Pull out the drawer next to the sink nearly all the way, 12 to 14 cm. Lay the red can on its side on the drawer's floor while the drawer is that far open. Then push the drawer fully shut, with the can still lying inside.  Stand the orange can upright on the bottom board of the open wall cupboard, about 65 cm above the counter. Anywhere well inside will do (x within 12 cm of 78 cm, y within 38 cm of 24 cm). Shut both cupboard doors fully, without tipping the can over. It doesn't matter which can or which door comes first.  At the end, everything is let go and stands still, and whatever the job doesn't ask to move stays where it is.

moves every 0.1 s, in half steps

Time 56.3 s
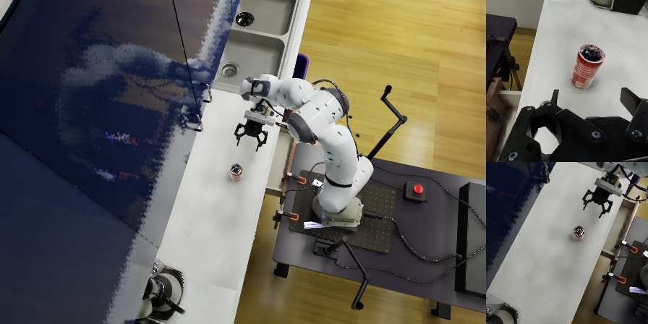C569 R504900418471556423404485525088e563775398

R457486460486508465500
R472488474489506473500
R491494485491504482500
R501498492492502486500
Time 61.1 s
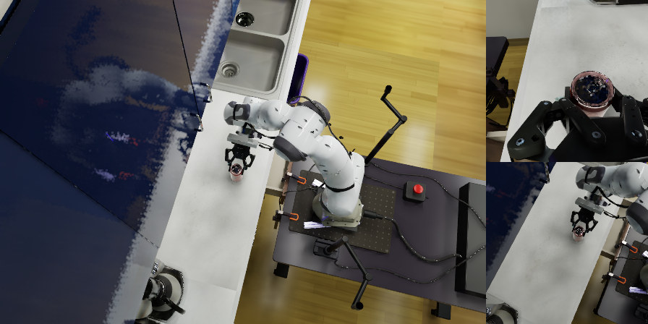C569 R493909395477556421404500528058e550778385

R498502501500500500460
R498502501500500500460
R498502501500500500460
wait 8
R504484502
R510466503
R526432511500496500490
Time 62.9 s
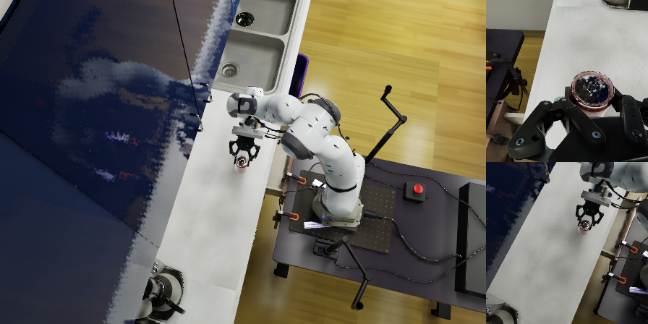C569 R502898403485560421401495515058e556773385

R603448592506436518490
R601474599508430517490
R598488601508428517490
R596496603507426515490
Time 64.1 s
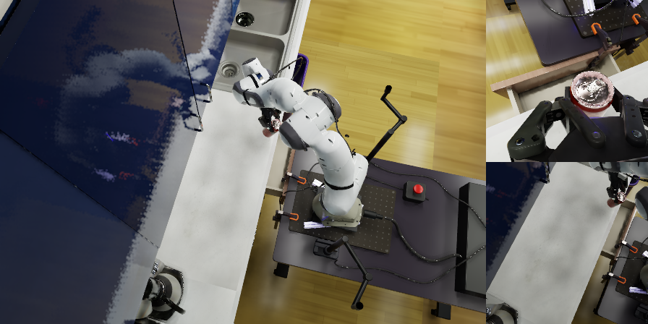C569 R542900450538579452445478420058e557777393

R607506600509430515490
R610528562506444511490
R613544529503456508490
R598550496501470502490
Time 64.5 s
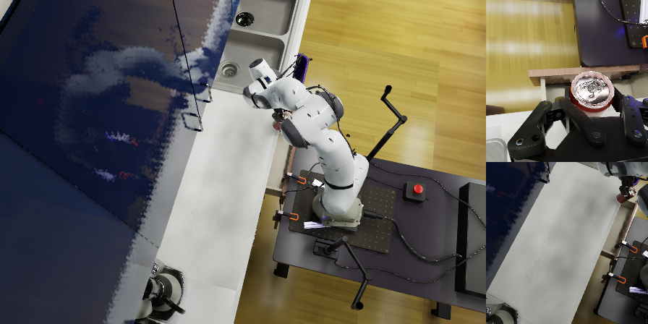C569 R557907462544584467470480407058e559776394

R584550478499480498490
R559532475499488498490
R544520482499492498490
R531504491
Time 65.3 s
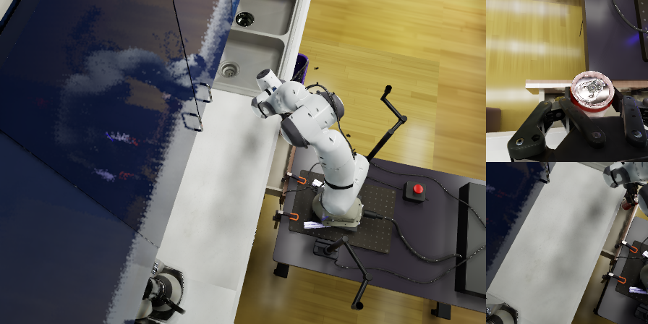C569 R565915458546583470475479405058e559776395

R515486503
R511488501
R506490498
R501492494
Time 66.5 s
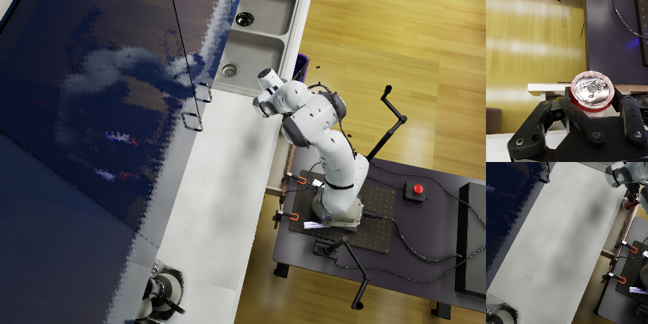C569 R567913458547583470476479405058e560775394

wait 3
R499518498500500497490
R499536496499500496490
R499562488500500493490
R496586485498500491490
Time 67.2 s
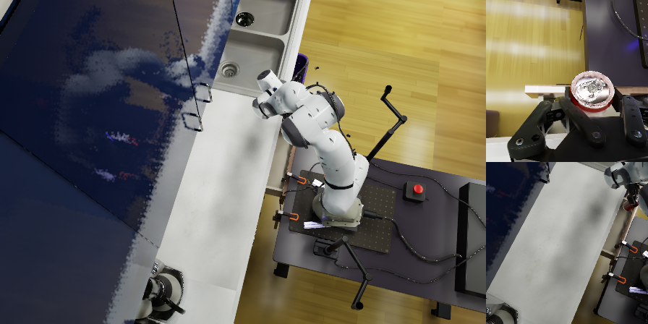C569 R567916456549582469477478405058e558777395

R486602488500502497490
R476612491504504505490
R470604498507506515490
R468590502510508523490
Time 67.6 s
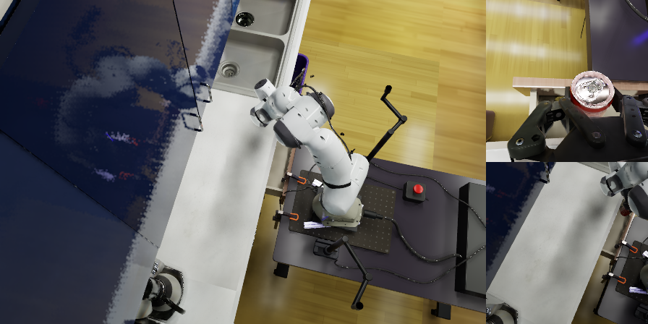C569 R565928454548582470477479405058e553783398

R472574504509510528490
R477560503507510532490
R478552501507510535490
R478548501507510535490
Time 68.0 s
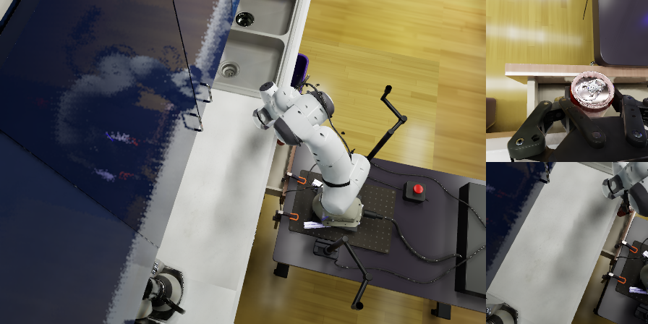C569 R562936454537589472476479405058e554784401

R479540499508510537490
R480532497510510535490
R484524495510510535490
R486518495510508535490
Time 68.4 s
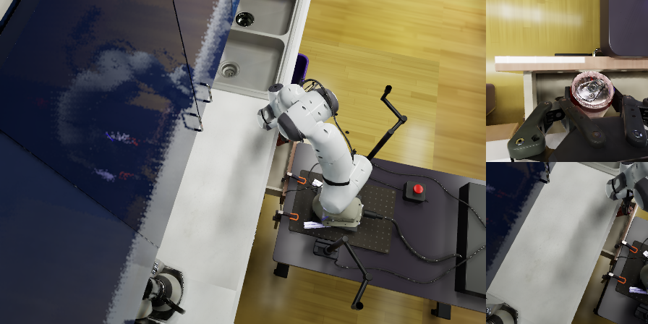C569 R560941454522594474476479405058e558783404

R486514495510508535490
R488514497510508535490
R489514499510510535490
R489514499511510534490
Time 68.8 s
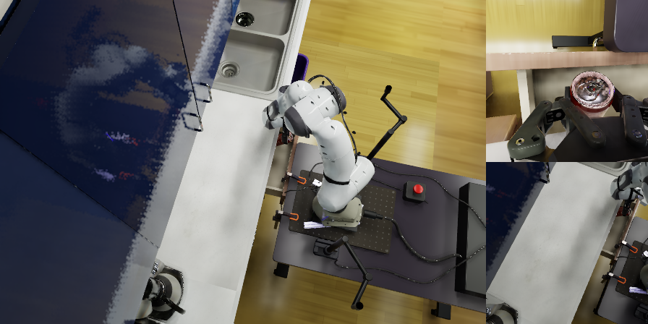C569 R558943454507597476476478405058e564782407

R492520499511510534490
R490526497512508531490
R492534496512508531490
R492542496512508529490
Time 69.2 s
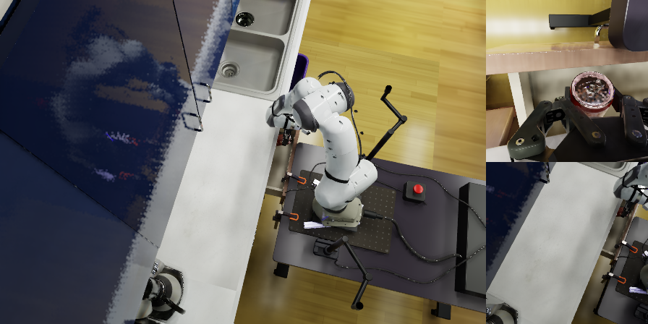C569 R556946453490597479477477405058e571782412

R493552498510508520490
R495562496506506511490
R495566496505504504490
R489568499
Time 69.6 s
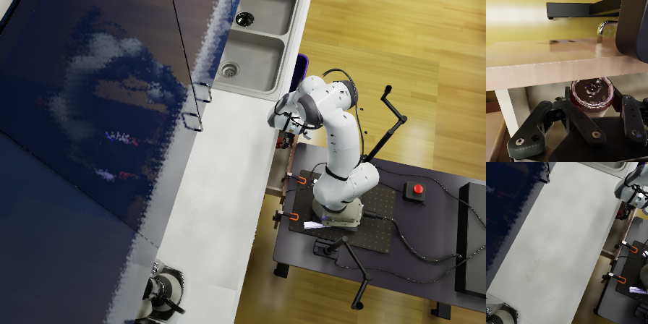C569 R556952450484597481477477405058e575786417

R488566504504504499490
R492562506503504498490
R496560508502504496490
R498558507504504495490
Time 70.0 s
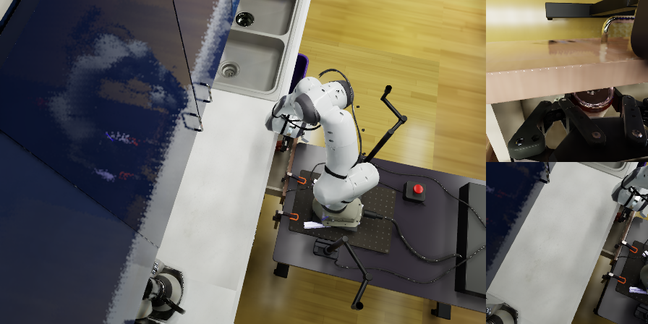C569 R554958449485597480478477405058e573791420

R498554507504504495490
R498556504504504492490
R501552504504504492490
R502548503502504493490
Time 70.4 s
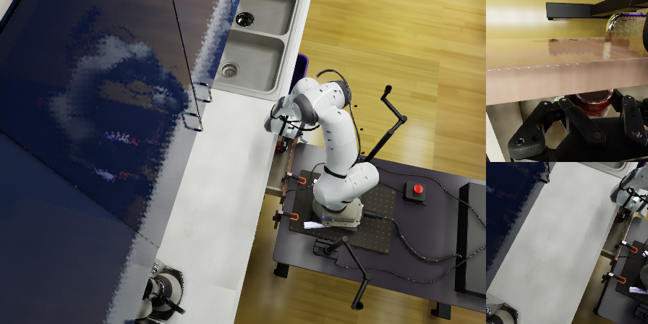C569 R554960449486597480479477405058e572792421

R504542505504506495490
R506538505504506495490
R506536505504506495490
R505534506504506495490
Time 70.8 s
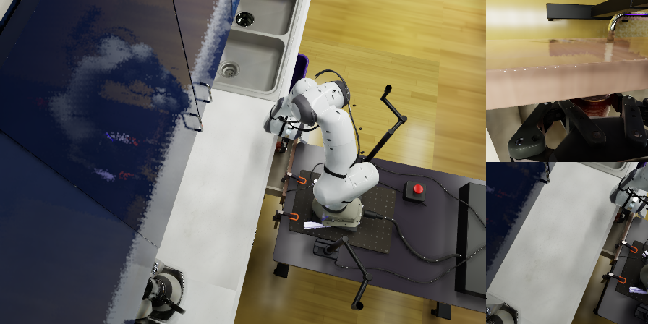C569 R554962449487597480479478405058e571794422

R505532506504506495490
R503528508503508498490
R502522506503506498490
R501516504502506499490
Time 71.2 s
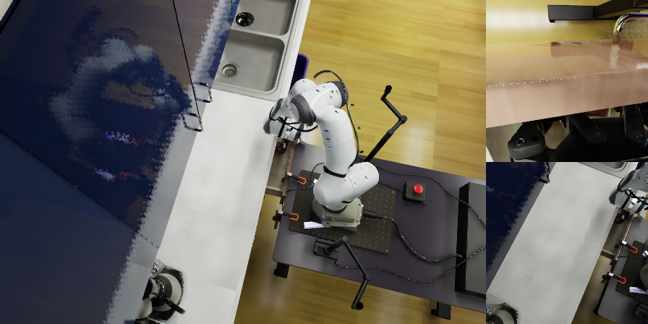C569 R554964449488597481477479405058e570796423

R500510503
R498504501
hold
hold
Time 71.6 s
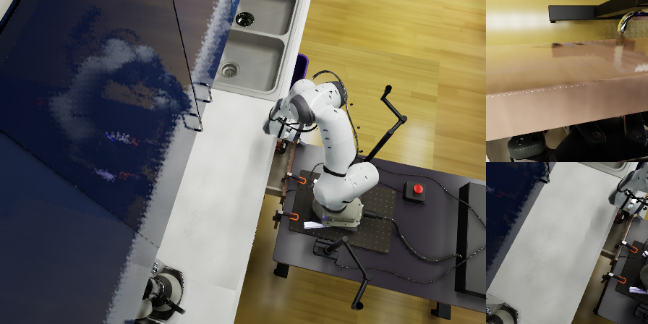C569 R555966450488598482475479405058e570797424

hold
hold
R499498498500500500531
R499498498500500500531
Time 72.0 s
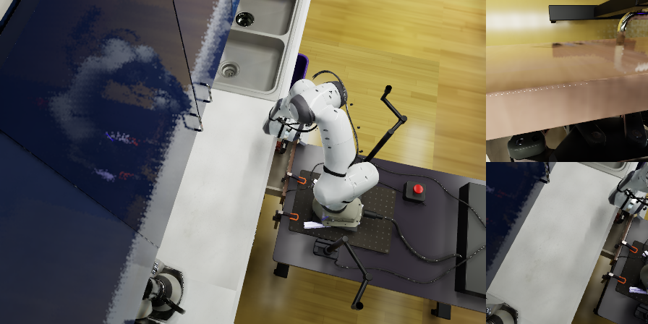C569 R554966450488598482475480405062e570797424

R499498498500500500531
R499498498500498500523
R500496497498498501513
R502496499
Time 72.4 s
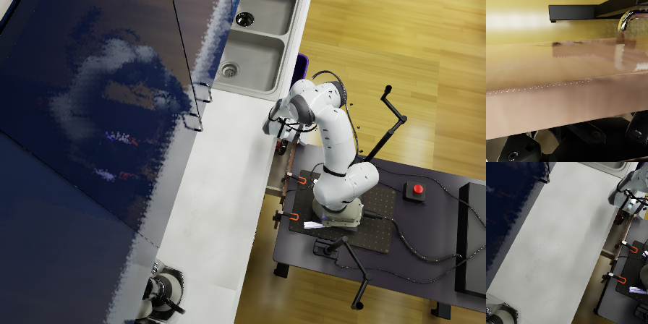C569 R554966450488598482475480405088e570797424

R502496499
R502496499
R502496499
R502496499
R502496499
R502496499
R502496499
R504478502
R506460505499498498500
R511430511
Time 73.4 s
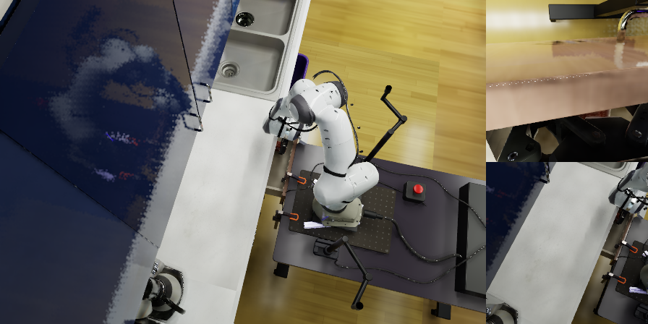C569 R554964451488598482476479405088e570796422

R516406511498498494500
R518386507497500492500
R518372504495502494500
R520362507492502496500
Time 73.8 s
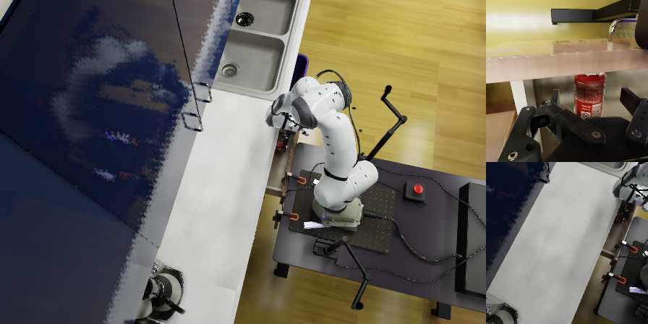C569 R556950455489597480478478405088e571786415

R524354509488504501500
R554372509487504513500
R580392506490502523500
R612432505493500533500
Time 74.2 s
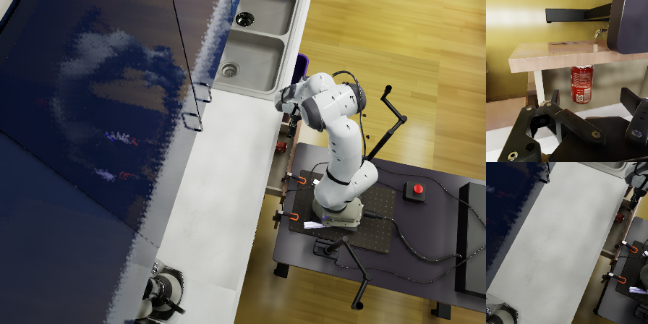C569 R563932459482595474479471407088e579776407

R631464503497498542500
R621508503498500547500
R604544504499502548500
R556582507499504538500
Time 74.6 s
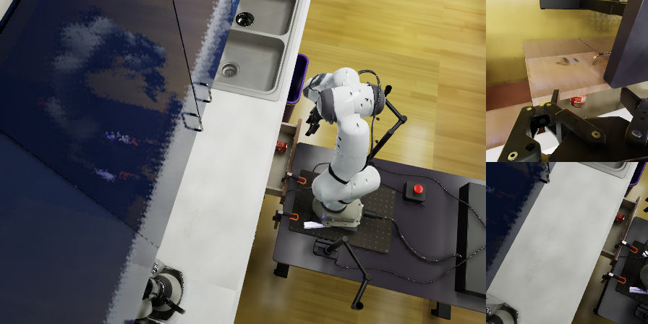C569 R584930459461588474485466407088e592776411

R515616513498504530500
R478626517495504524500
R458626517495504519500
R444594523495504514500
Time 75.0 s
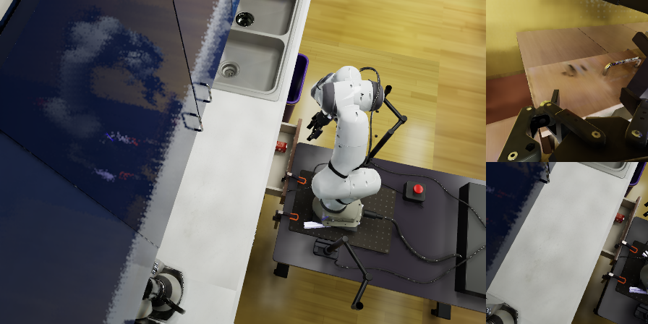C569 R584945459451583473487462408088e596787422

R438562527497504510500
R424538533495506516500
R412528537493510523500
R407528536489512529500
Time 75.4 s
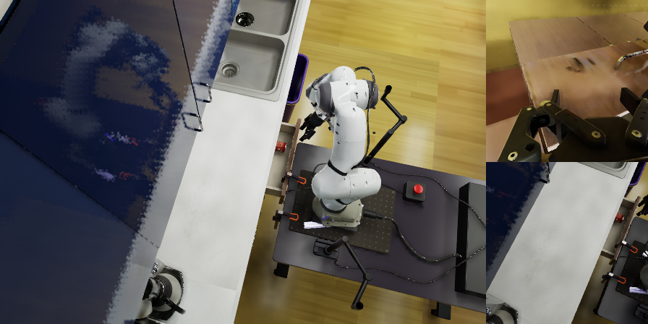C569 R575950462445578471489459410088e596794428

R397534536487514533500
R388538538487514535500
R382542537484514535500
R387542536484512535500
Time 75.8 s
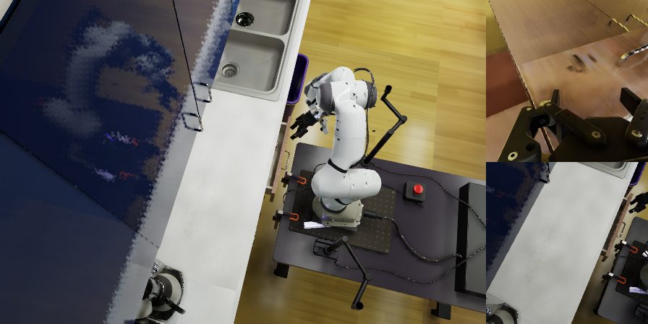C569 R562953465432567470491452413088e598802432

R391540536483510533500
R410536531485510527500
R428530528487508520500
R450524521490508513500
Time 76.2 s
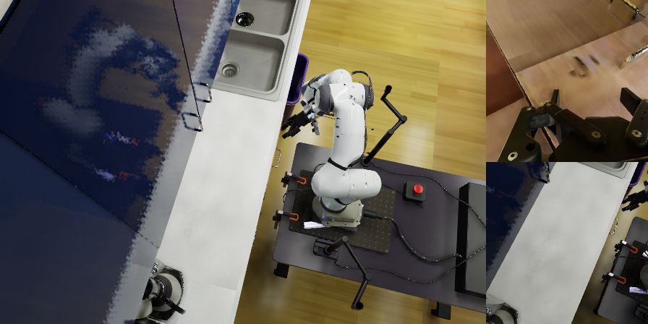C569 R552957468424556468496446416088e598812436

R465516517493506508500
R474510512495506506500
R477508510495506504500
R477506510495506504500
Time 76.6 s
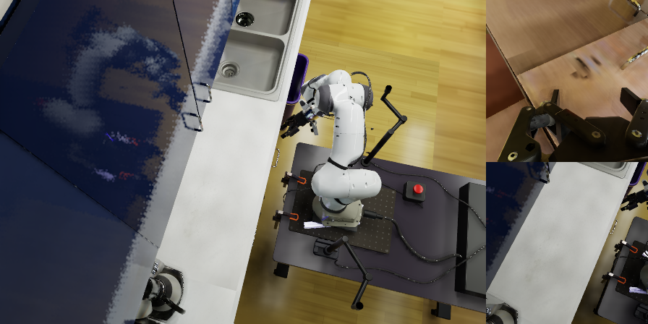C569 R551958469423555467496445416088e599814437

R477506510495506504500
R479506509497506502500
R485506507
R492506503
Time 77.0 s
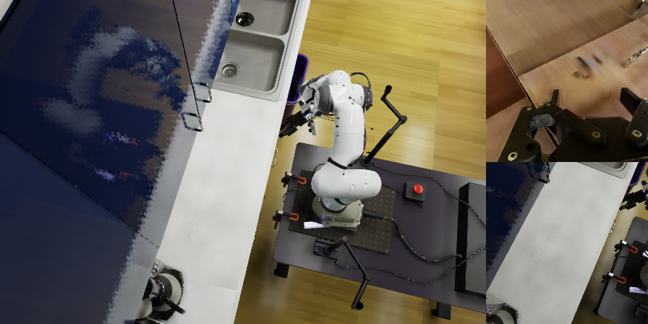C569 R548958470421553469495444417088e599815437

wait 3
R503500498
R503500498
R503500498
R503500498
R503500498
R503500498
R503500498
R503500498
R503500498
R503500498
R503500498
R503500498
R503500498
R499500498
R493500500
R488500501
R484500502
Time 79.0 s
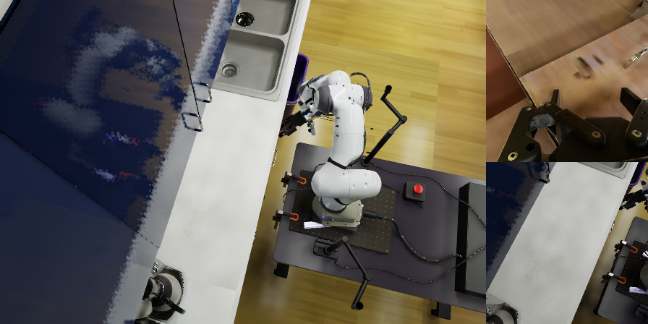C569 R548958470421553469495444417088e599816438

R480500503
R474500505
R469500506
R468500507
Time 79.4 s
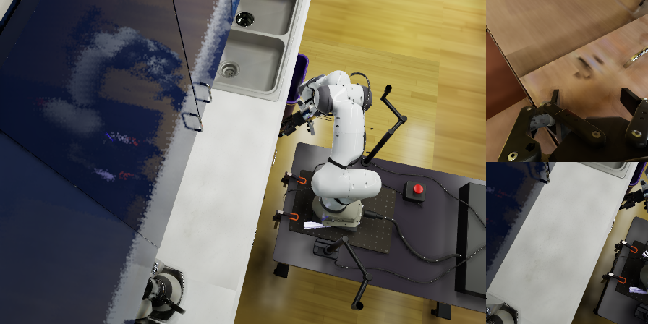C569 R547959470421553469494444418088e598816438

R466500508
R466498508
R465498510
R465498510
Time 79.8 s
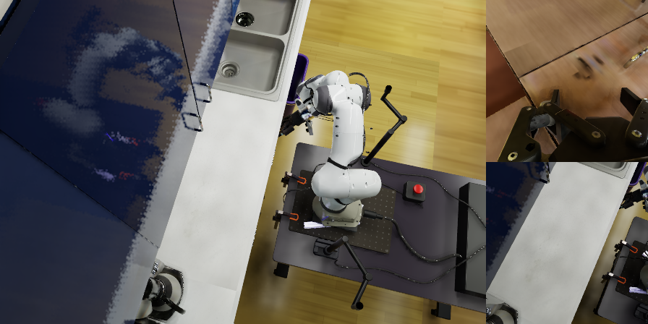C569 R544959471421554469494444418088e597816438

R465498510
R463498511
R459498512
R454498513
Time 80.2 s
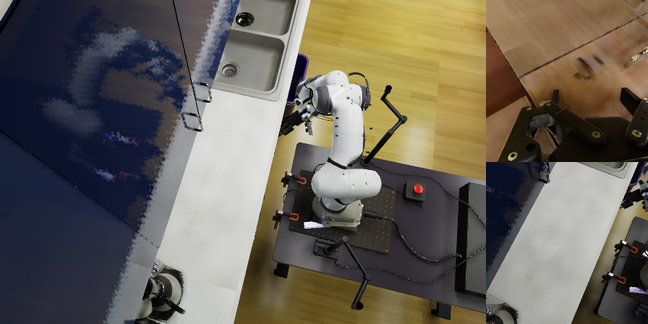C569 R544959471422554469493443418088e597816438

R448498515
R500500500500500500500
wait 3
R516494495
R531492491
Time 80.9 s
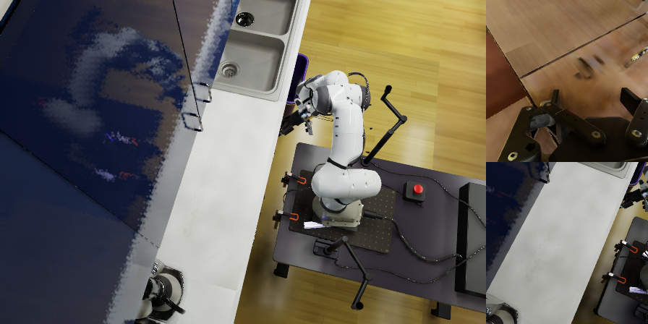C569 R545959471422554470492443418088e597816438

R540488487
R537484486
R533478484
R529476485
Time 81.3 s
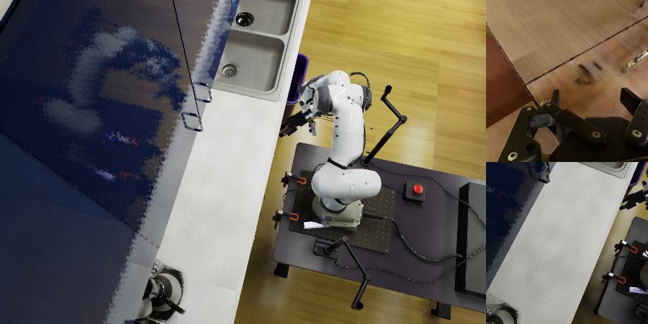C569 R550959471422555471490443419088e598815437

R526476485501496504500
R525478483501496504500
R525478483502494503500
R525478483502494503500
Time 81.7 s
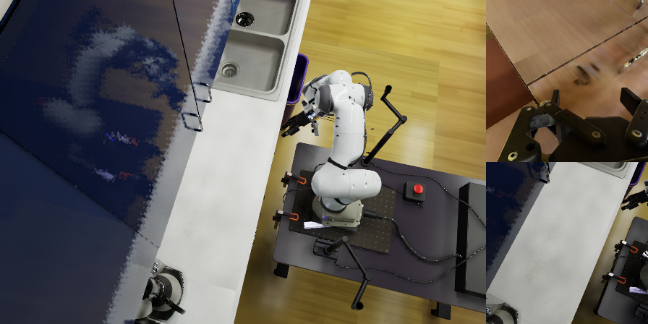C569 R553958470422555471490443419088e599814437

R522480483502494503500
R516480485501494504500
R512482486501494504500
R509484485501492504500
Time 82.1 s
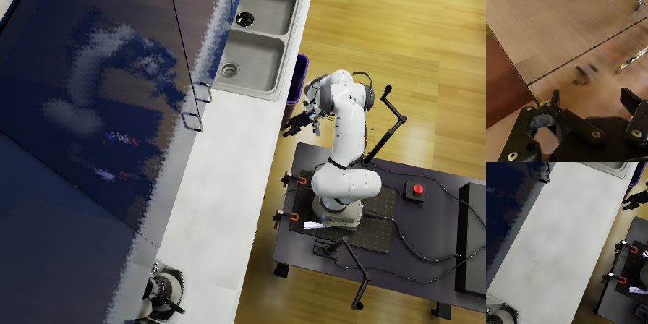C569 R554958470422555471489443419088e600813437

R509486485501492504500
R509486485502492503500
R509488488502494503500
R507490492
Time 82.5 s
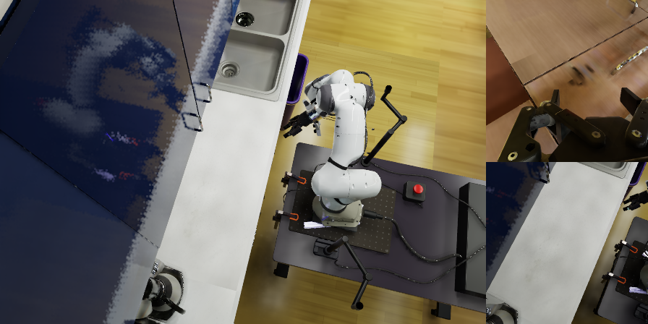C569 R555956468422554470492443418088e600813437

R505494496
hold
hold
hold
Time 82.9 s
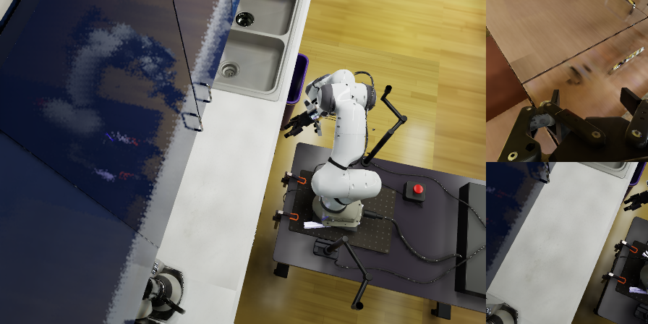C569 R555955468421554469493443418088e601812436

hold
hold
hold
hold
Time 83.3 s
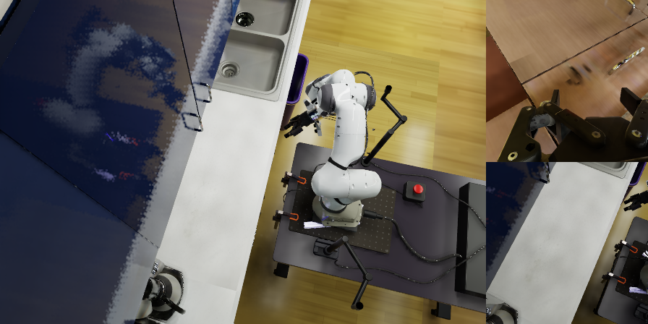C569 R555955468421554469493443418088e601812436

hold
hold
hold
hold
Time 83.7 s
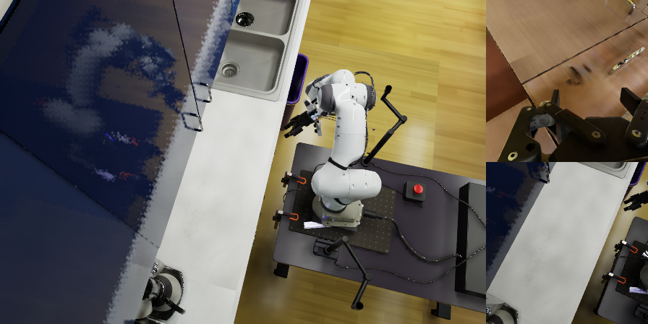C569 R555955468421554469493443418088e601812436

hold
hold
hold
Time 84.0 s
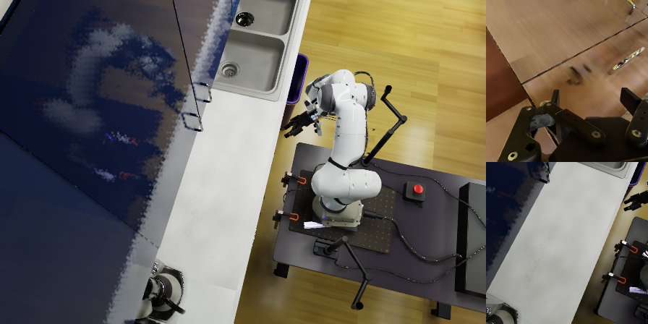C569 R555955468421554469493443418088e601812436

hold
hold
hold
hold
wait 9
done
